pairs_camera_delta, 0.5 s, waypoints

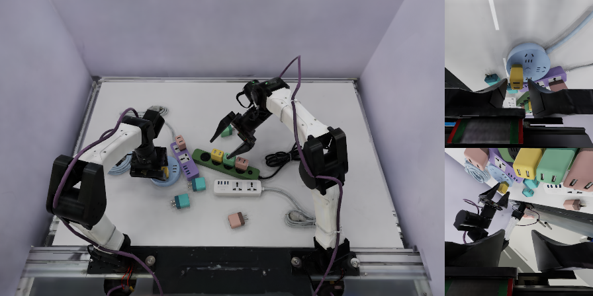R 0 -4 882, -67 60 43, 69 72 6, 63. L -201 78 972, -6 53 85, 0 -85 53, 52. Camera 934, -1 -52 -85

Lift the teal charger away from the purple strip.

R: position x=-9 y=-13 z=+9 rotation rx=+20.5 ry=-9.7 rz=+4.6 grip=-6 | L: position x=-1 y=-9 z=-17 rotation rx=+0.0 ry=-0.2 rz=-0.4 grip=+1
